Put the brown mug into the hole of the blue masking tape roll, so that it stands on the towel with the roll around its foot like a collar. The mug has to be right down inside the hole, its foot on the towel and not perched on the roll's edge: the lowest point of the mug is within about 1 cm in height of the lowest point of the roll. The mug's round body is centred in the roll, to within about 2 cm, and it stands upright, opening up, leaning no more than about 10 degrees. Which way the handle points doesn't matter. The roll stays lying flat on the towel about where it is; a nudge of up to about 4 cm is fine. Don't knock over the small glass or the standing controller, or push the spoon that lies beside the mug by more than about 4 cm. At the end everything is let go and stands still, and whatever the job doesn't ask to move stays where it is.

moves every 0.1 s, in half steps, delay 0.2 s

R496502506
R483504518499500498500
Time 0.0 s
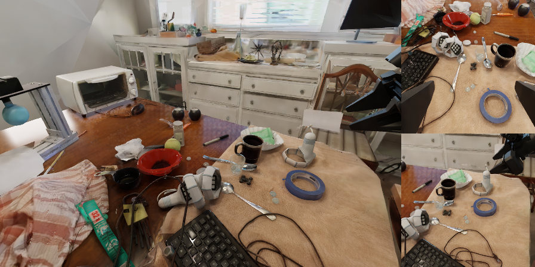C532 R573542333434564540552500585087

R466512537498502494500
R452520558497502492500
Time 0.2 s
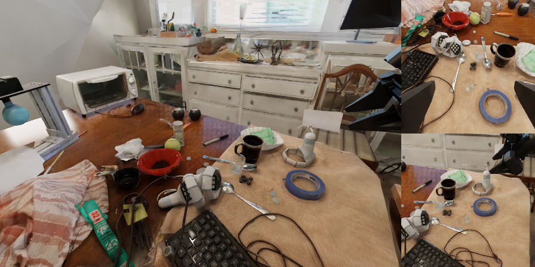C532 R573543334435564540552500585086

R442532574497502492500
R437546590497502491500
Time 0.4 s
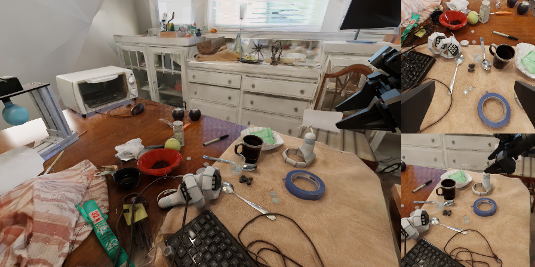C532 R569544338436566540553500585086

R435560602497502491500
R437574609497502491500
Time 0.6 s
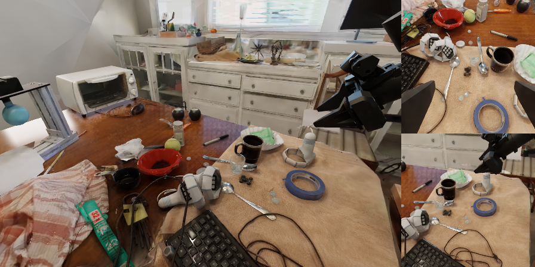C532 R563548346439568540554499584086

R445588613495502491500
R454596610495504491500
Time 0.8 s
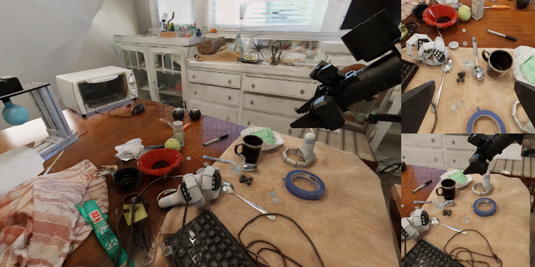C532 R555557359442572539555498584086

R464598602495504491500
R475594590496502493500
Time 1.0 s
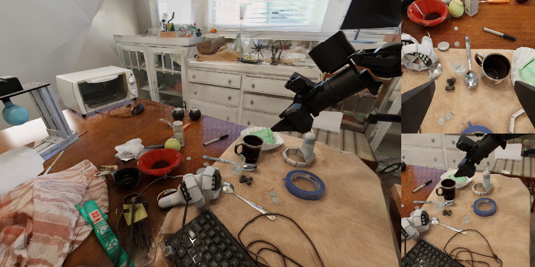C532 R552565368445574538556498583086

R485584575496500495500
R492564558497502497500
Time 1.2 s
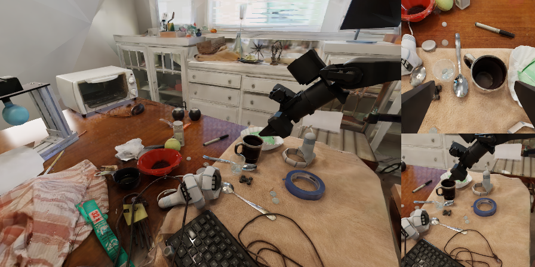C532 R548578380448577537557498582086

R496538533
R497514511
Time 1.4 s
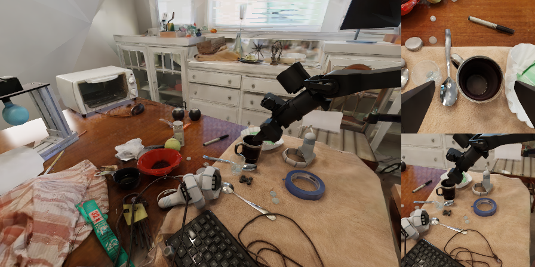C532 R548585386449578536557499582086

hold
hold
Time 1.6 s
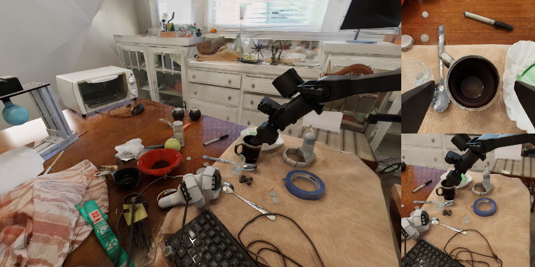C532 R547587387450578536557499582086

hold
hold
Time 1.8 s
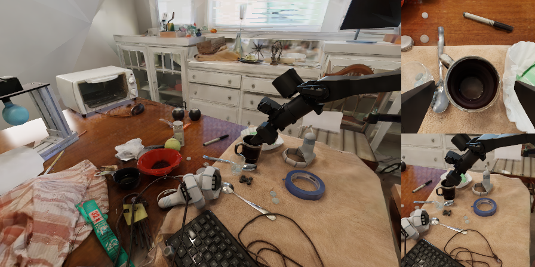C532 R547587387449578537557499582086

hold
R494510502
R489520504
R488516502
R489516504
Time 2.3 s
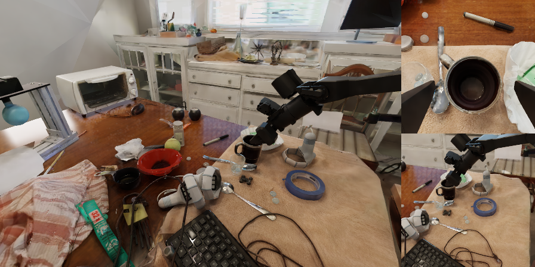C532 R546589388449578536557499582086

R490520508
R491518505
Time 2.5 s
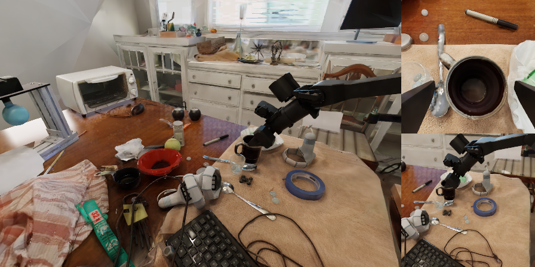C532 R545590388449578536557499582086

R493516504
R491518505
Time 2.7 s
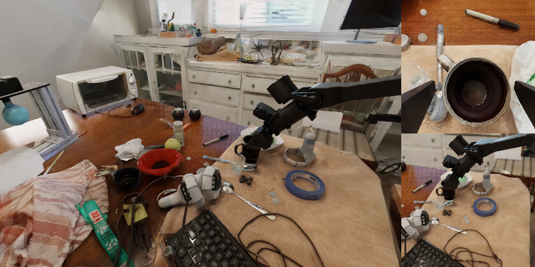C532 R545592388449578536557499582086

R491516505
R495512504
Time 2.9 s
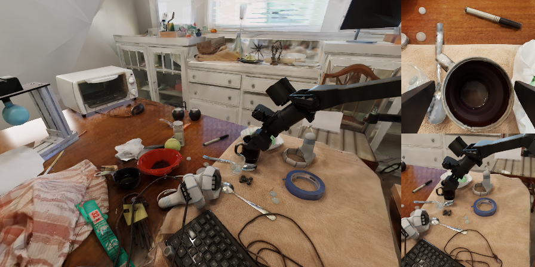C532 R544594389449578536557499582086

R499504503500500500460
R499500503500500500460
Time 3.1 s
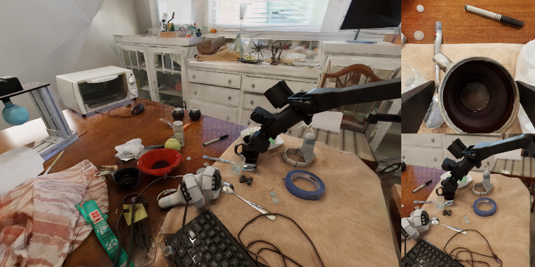C532 R543596389449578536557499582086

R498500501500500500460
R501500502500500500460
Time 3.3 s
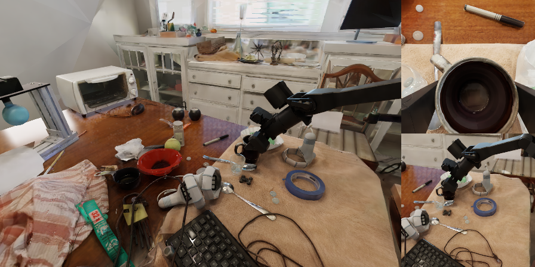C532 R543596389449578536557499582070

R500498500500500500460
R500500500500500500460
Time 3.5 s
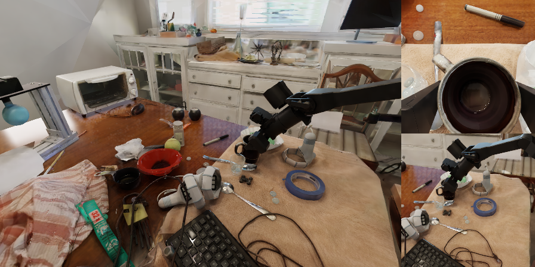C532 R543596389449578536557499582068

R500486500
R500476500
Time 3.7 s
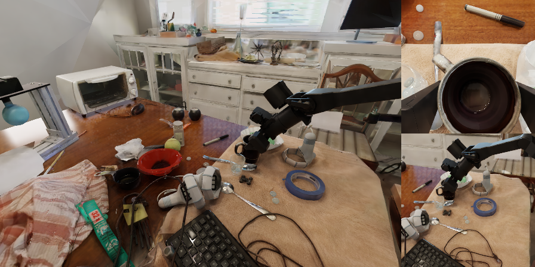C532 R543596389449578536557499582068

R498472501
R498470501
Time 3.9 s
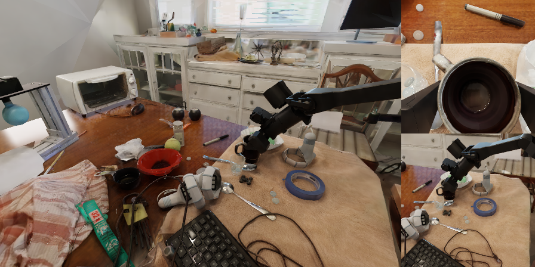C532 R543595389450579535557499582068

R501466502
R501466502
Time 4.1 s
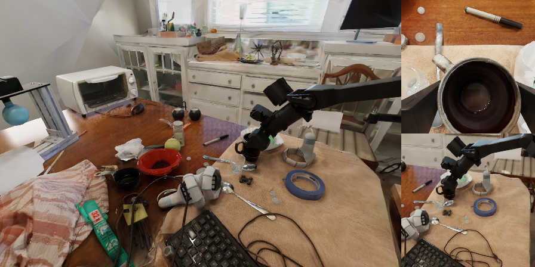C532 R543594389450579535557499582068

R498464501
R498464501
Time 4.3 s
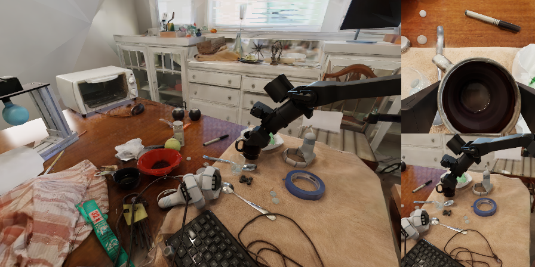C532 R543591389450579535557499582068

R500466500
R501476502
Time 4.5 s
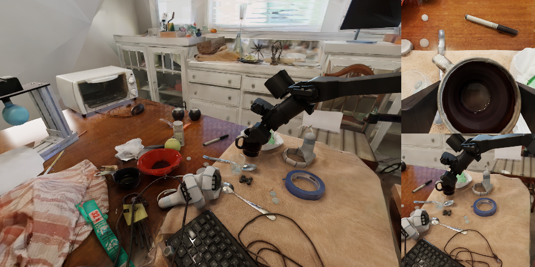C532 R543587389450579535557499582068

R500490500
R501494502
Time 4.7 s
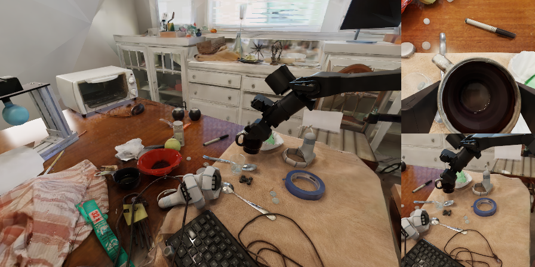C532 R543585389450579536557499582068

R501496502
R501496502
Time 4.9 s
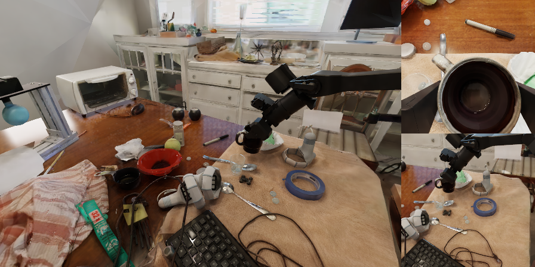C532 R543585389450579536557499582068

R498496501
R500496500
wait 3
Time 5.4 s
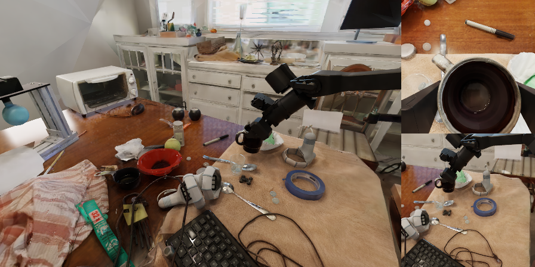C532 R543584390450579536557499582068

R501498497
R509496489
R518494479
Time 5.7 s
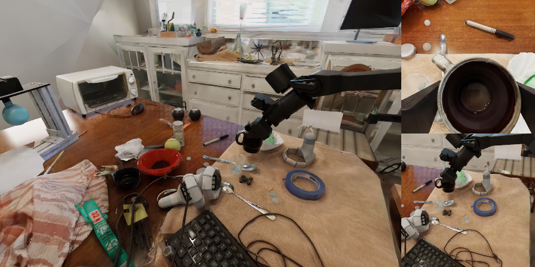C532 R543584389450579536557499582068

R529492467
R539492458497500499490
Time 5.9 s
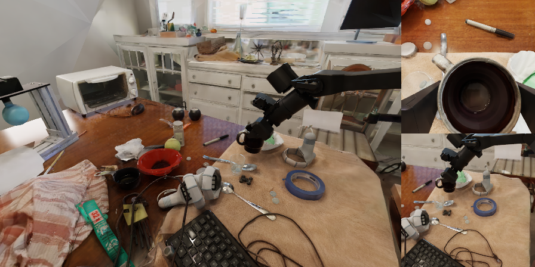C532 R545584388450579536557499582068

R547494451
R553496443
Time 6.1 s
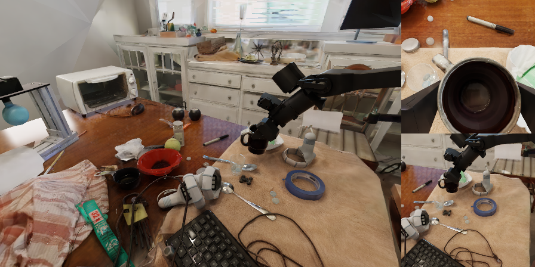C532 R547583385450579536557499582068

R557502437497498499490
R562508433
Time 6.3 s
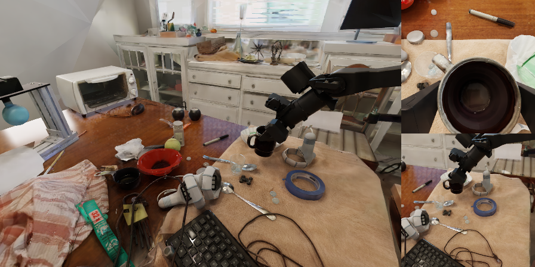C532 R552582379450579535557499582068

R563512431
R562518433
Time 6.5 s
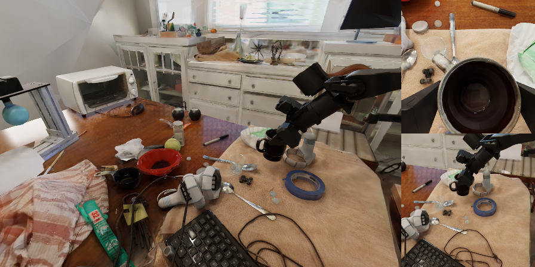C532 R558582373450580535557500582068

R560522438497500499490
R553524445
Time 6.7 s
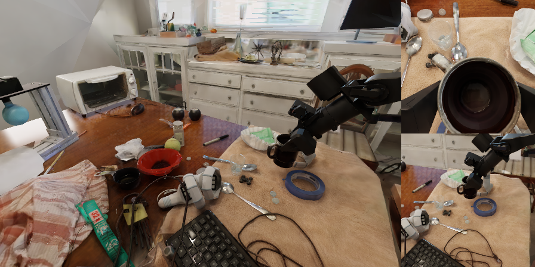C532 R566583364450580534557500582068

R546522453
R532516464
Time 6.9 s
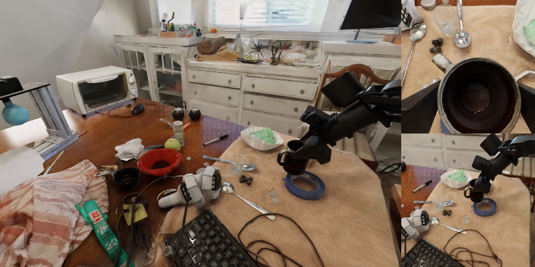C532 R571585360451580534557500582068

R518508479
R508504491
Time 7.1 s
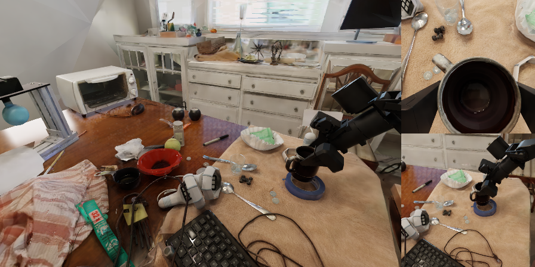C532 R576587355451580534557500582068

hold
hold
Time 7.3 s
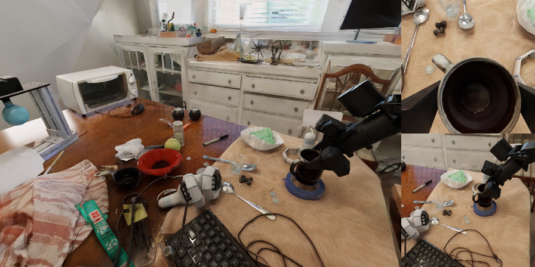C532 R576587354451580534557500582068

hold
hold
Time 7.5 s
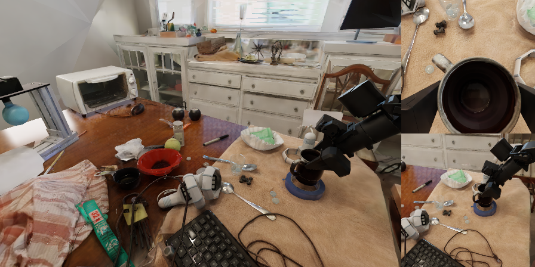C532 R577587354450580534557500582068

R502510499
R500516500
R502516499
R500514500
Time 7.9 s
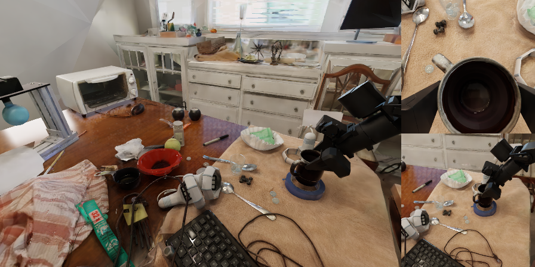C532 R577588354450580534557500582068

R500514500
R500514500
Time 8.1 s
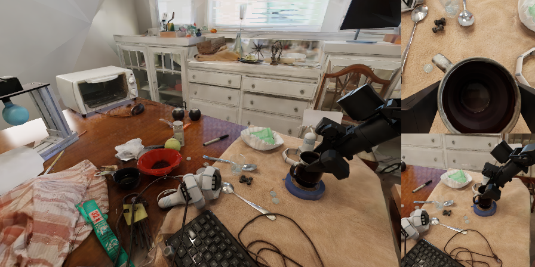C532 R577589354450580534557500582068

R500512500
R500510500
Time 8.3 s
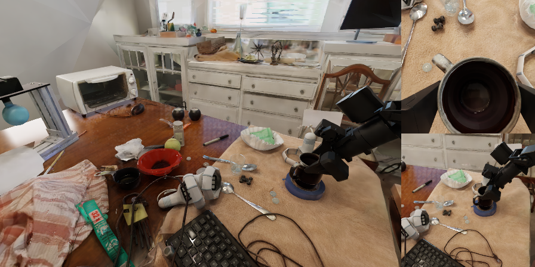C532 R577591354450580534557500582068

R500510500
R500510500
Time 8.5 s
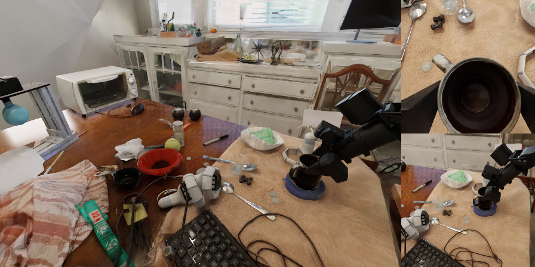C532 R577592354450580534557500582068

R500510500
R500510500
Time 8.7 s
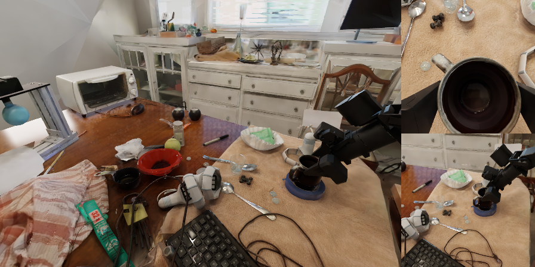C532 R577593354450580534557500582068

R500508500
R500508500
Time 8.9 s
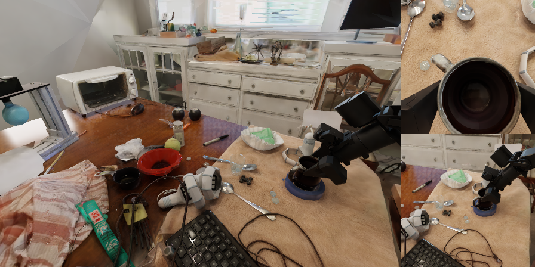C532 R577593354450580534557500582068

R500510500
R500510500
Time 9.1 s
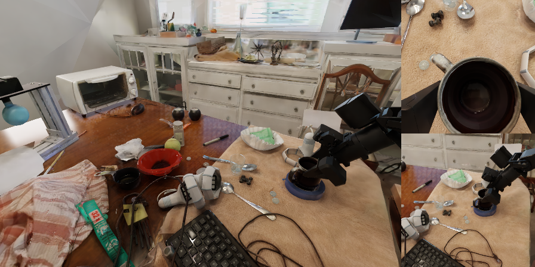C532 R577594354450580534557500582068

R500510500
R500510500
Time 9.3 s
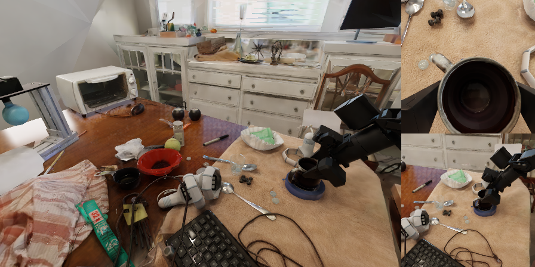C532 R577595354450580534557500582068

R500506500
hold
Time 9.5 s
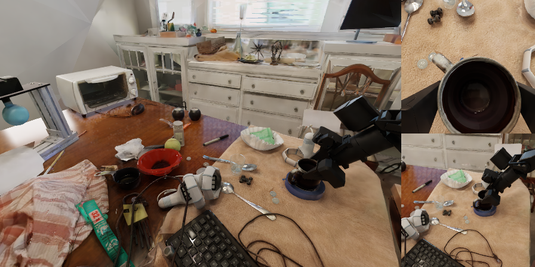C532 R577596354450580534557500582068

R502504499
hold
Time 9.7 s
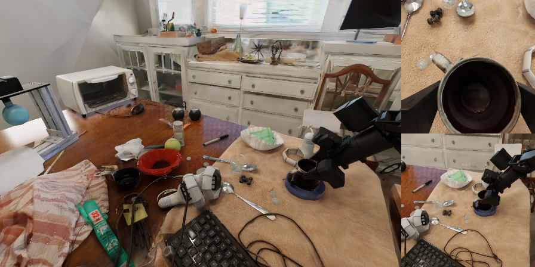C532 R577596354450580534557500582068

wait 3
R500502500500500500519
R500502500500500500519
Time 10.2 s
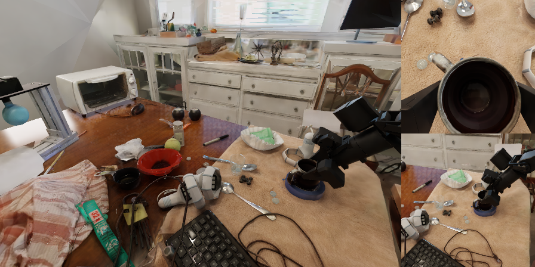C532 R577596354450580534557500582068

R500502500498500501518
hold
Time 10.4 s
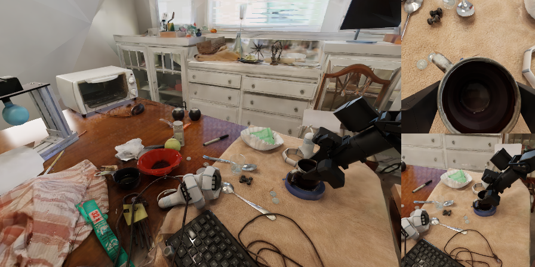C532 R577597354450580534557500582086

hold
hold
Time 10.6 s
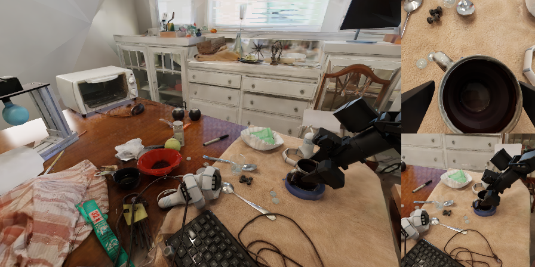C532 R577597354450580533557501582086

hold
hold
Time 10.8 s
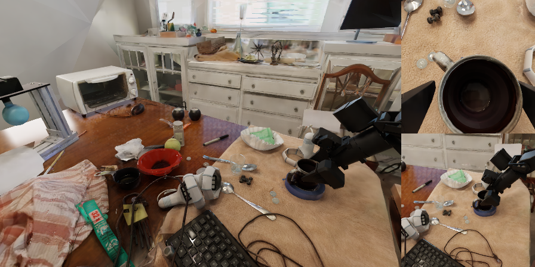C532 R577597354450580533557501582086

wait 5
R503486497
R518456492
R534420482
R548402472
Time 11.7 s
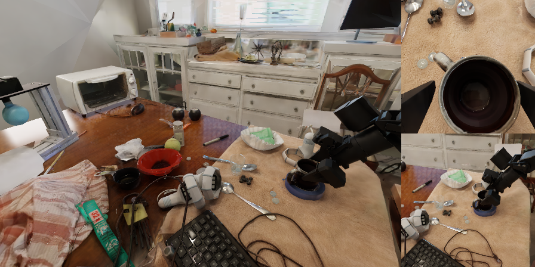C532 R578595353450580533557501582086

R548410467
R535440474
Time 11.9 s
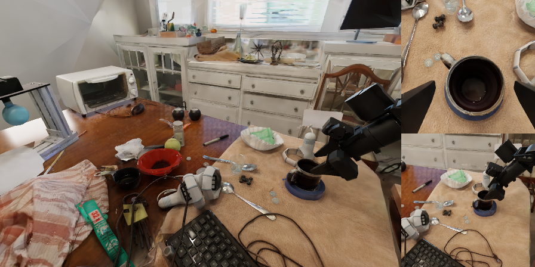C532 R581586351450580533557501582086

R516474486
R503496497
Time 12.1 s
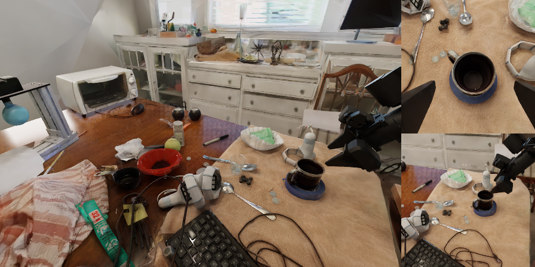C532 R587576348450580533557501582086

hold
hold
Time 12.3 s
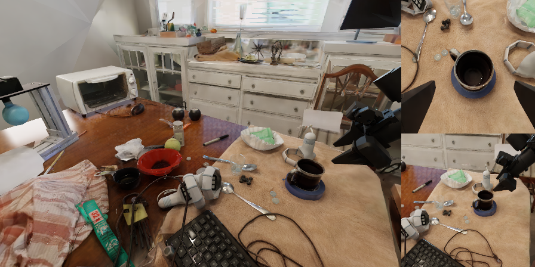C532 R587576347450580533557501582086

hold
hold
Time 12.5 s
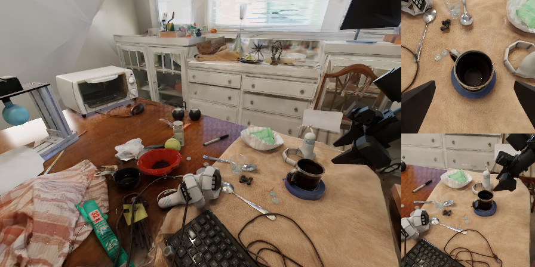C532 R587575347450580533557501582086

hold
hold
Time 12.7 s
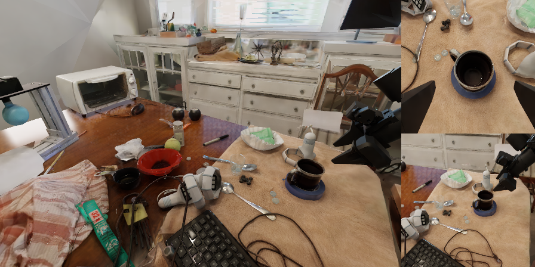C532 R587576347450580533557501582086

hold
hold
